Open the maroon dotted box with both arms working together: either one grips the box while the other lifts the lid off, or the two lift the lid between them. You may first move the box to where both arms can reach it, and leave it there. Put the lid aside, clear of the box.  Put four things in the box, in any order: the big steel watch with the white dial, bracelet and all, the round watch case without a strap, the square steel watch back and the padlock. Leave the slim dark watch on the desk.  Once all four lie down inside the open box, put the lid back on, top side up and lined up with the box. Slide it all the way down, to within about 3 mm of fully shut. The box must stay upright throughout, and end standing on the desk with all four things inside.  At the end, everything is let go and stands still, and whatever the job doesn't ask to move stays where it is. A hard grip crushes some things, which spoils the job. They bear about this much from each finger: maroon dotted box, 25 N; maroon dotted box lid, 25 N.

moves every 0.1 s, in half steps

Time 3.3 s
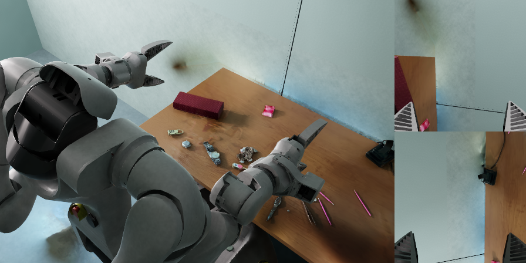C545 R573676415563532570478595477119e454687317 L478677502560533573522406524119e377688383

R498506510499492493500 L503506503503508506500
R495510518498482486500 L505512506507518510500
R487526533493468477500e557504422 L514518509512532519500e416482589
R482532543490460471500e577506418 L516524512516540523500e398466616
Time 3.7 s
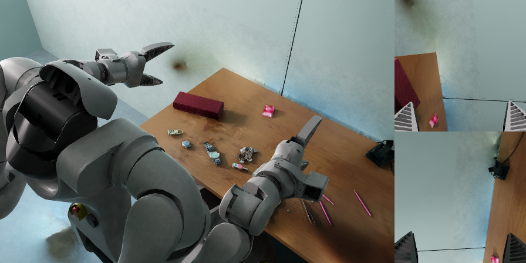C545 R573677419556525579494596473119e462688308 L478680504568535565533407516119e367686394

R478538550488454465500 L519528515518546529500
R477538553489450464500 L518534514520548531500
R479534554491450463500 L518530517521550532500e428418638
R480532553489450461500 L518532517520550531500e439400641
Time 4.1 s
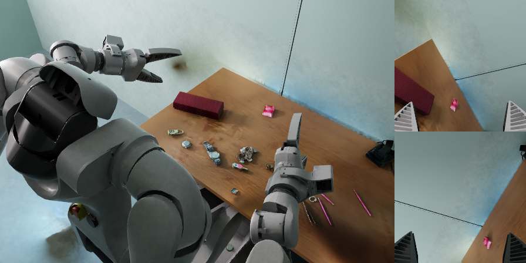C545 R569684429532519593528592471119e482690298 L481686508578543545552415490119e352673419

R482532551489452461500 L516536515519550534500
R486532550489452461500 L513536515519550534500
R486530550489450461500 L513528521520550531500
R485530552489450461500 L513528521520550531500
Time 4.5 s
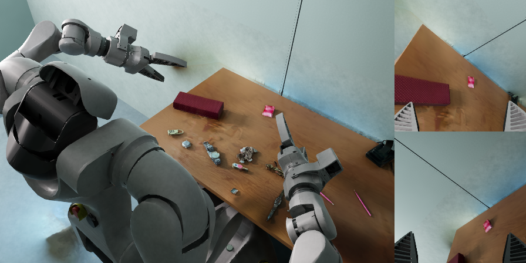C545 R565691439504521598560578481119e507689299 L484695511579556523560431460119e351655445

R489528550492452461500 L513528521520548531500
R490526549492452461500 L510524526522548531500
R495524548491454460500 L510518529521548529500
R499520547491454460500 L508512533523548528500
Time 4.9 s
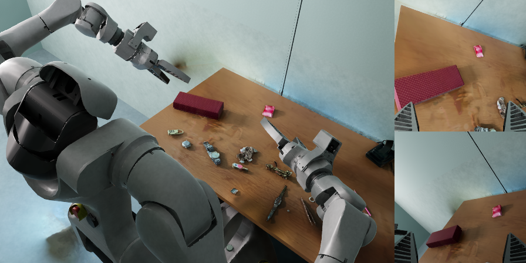C545 R559699449476529593581559502119e530682307 L486705511570572502554450433119e362638465

R504512550494454460500 L509500543524546527500
R511506552495456459500 L514486549526546525500
R514502552497456457500 L522484548527550527500e598462576
R514498555498454459500 L532490539525556528500e609440577
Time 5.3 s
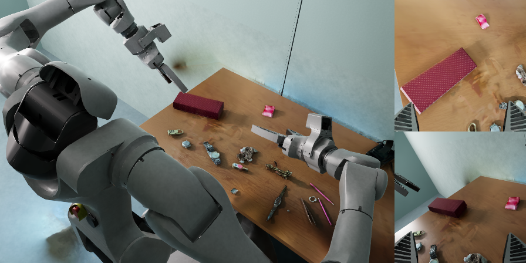C545 R556708457456545578588537529119e548674322 L486713515554584493539467414119e377629478

R512494559498454459500 L532488544527560530500e617428570
R509488564499456460500 L531484550528562531500e623424562
R502490565501454462500 L529490547528564534500e630424552
R498496566501452462500 L531492547529568536500e634422541
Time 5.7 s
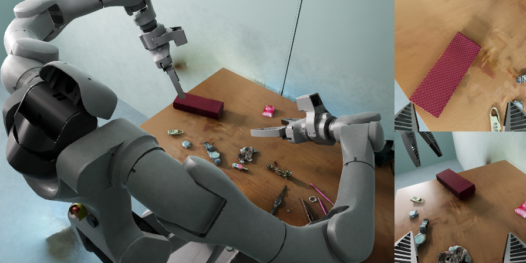C545 R556713466447561558581516557119e557666344 L487720519533593488514482403119e395620488

R495496563500456465500 L534490547529568533500e636426528
R491496559499460469500e516440604 L539488543527564530500e628432514
R492496545498470477500e513442577 L544484533522552521500
R506480540502478482500 L536498525517542519500
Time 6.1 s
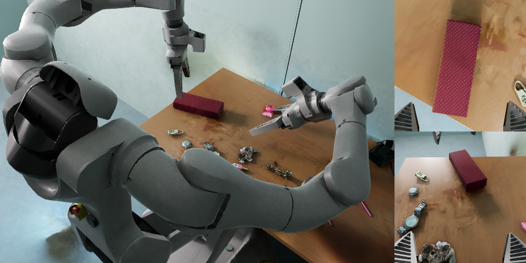C545 R555716475447573543566503575119e559658362 L491722526508600495476497403119e418610491

R502486523502488490500 L523506514512532516500
R498494510 L519506507508524512500e553474490
Re510484493 L511502503504512504500e529476493
Re510486493 L517486507504504499500
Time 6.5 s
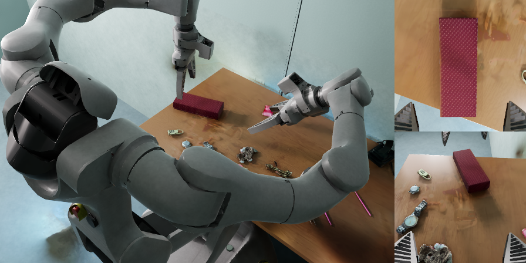C545 R553716476447574540562502578119e559655365 L493724528500600499464499407119e427607489

R512490505 L508492503
R508494503
R500504497
hold
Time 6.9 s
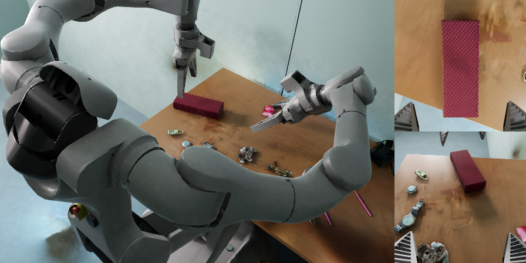C545 R555715477448575541563501578119e560654365 L493723528501600499463500407119e428607489

hold
hold
hold
hold
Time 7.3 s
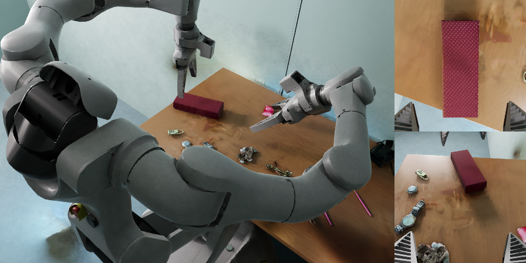C545 R554715477448574541563501578119e560654365 L494723528500600499463500407119e428607489

hold
hold
L507520496500500500471
L514540495500500500471
L519560491499500499488
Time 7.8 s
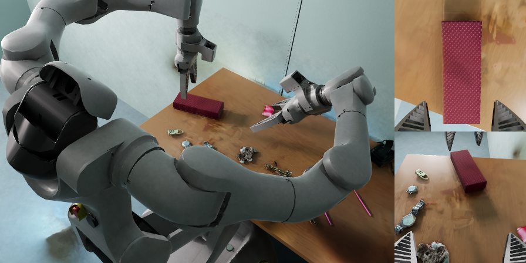C545 R555715477448574541563501578119e560654365 L495728528501600500464500407087e430609489

L520568490
L512560489e532520493
L505546490e524510494
L508526503
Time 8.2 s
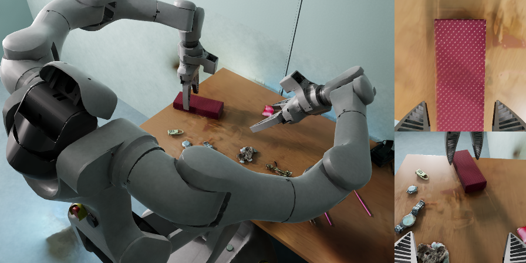C545 R555715477448574541563501578119e560654365 L497738527501600499464500407088e434613488

L506526500
L500520497
L503508497
L504502499
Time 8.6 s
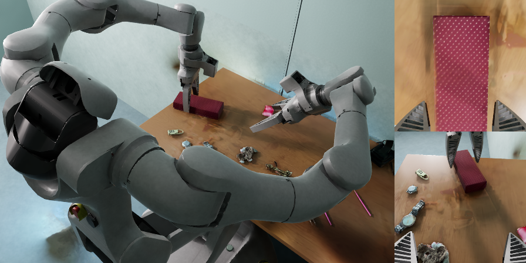C545 R555715477448574541563501578119e560654365 L497741527501600500464500407088e435615488

L504502499
L504502499
L504500499
hold
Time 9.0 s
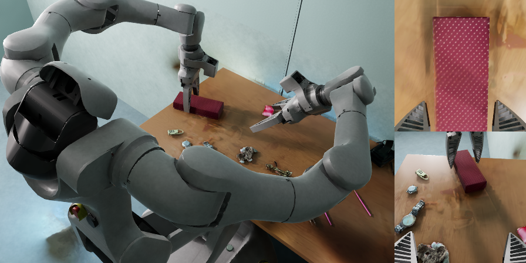C545 R555715477448574541563501578119e560654365 L497741527501600499464500407088e435615488

hold
hold
L500500500499500501495
L500500500499500501495
L500502500501500501494
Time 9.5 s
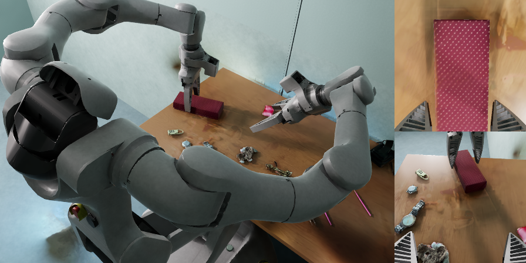C545 R555715477448574541563501578119e560654365 L498741526501600499463499407083e436615488

L497502500501500501494
L496502501500500500494
L497500503500500500494
L499500501500500500494
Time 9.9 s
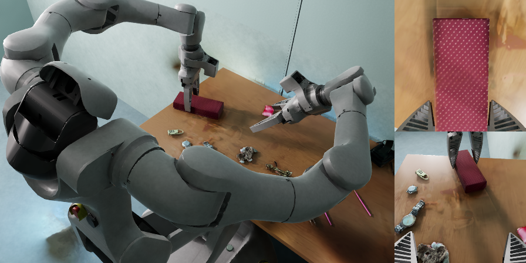C545 R554715477448574541563501578119e560654365 L498741527501600499464499407075e436615488

L500500500500500500494
L500500500500500500494
L500500500500500500495
L500500500500500500495
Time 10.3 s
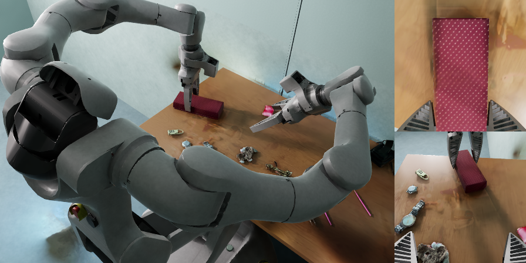C545 R554715477448574541563501578119e560654365 L498741527501600499463499407073e436615488

R484506515 L501498501500506500507
R469512528500504500500 L503496500500512500500
R441520548500506500495 L506496500500520500500
R423530558499506501495e484506527 L510496502500526500500
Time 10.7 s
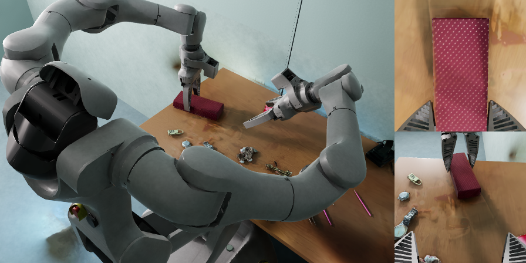C545 R548718484449575544565500576116e558655368 L498741527500600499454499411073e436615488

R407534567499504501494e478506541 L513496502500530500500
R412524579500506500494 L514496501499534499500
R411524575499506501494 L514496501499530499500
R416530562499506501494 L511496501501526499500e512484495
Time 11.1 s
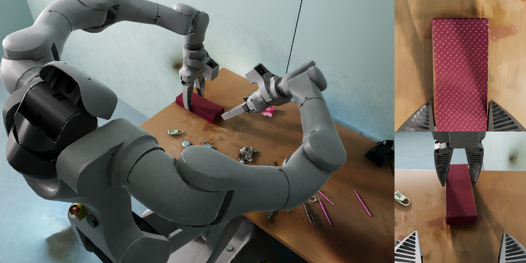C545 R532723498452575546569500573106e553657376 L500741527500600499437499423073e437614488

R435526545499504501494 L508496500501520499500e512482495
R500500500500500500494 L500500500500500500500
R500500500500500500494 L500500500500500500500
R497502505500502500494 L489502499
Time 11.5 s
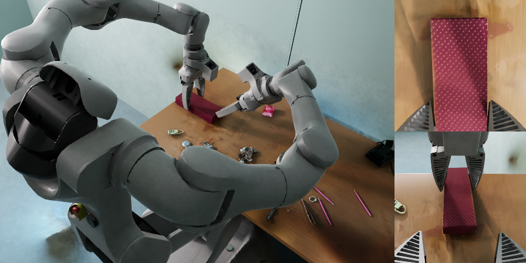C545 R528724501452574547569499572097e550658379 L499741527500600499434499425073e438612487

R488502508500500500494 L490502498
R496504501499500501495 L492500500e490504504
R496502501 L496500501
R497502500
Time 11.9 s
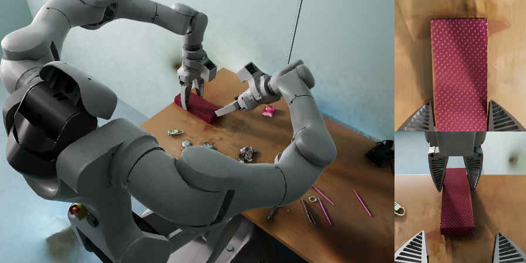C545 R528724502452574547570500572091e550658379 L498742527500600499433499426073e436613488

R496500501
hold
hold
hold
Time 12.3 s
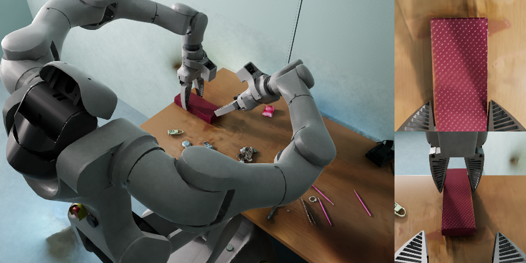C545 R527724502452574546569500572091e549658380 L498742527500600499433499426073e436613488

hold
R490516509501500499500
R478534520503498497500
R463550528503498497500
R457558530502498496500
